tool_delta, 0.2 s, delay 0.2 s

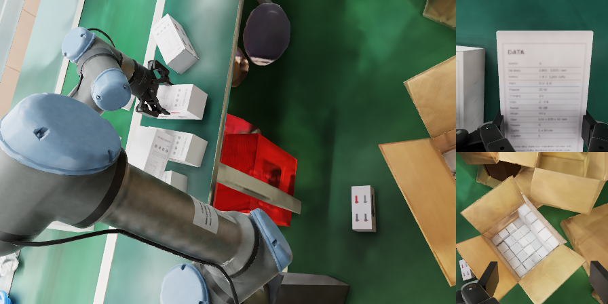R 188 436 96, 18 89 42, 93 -1 -38, 88. L -640 765 479, 0 100 0, 23 0 97, 69. Camera 1584, -49 81 32, 86 51 0

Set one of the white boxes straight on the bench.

L503500502500499492499
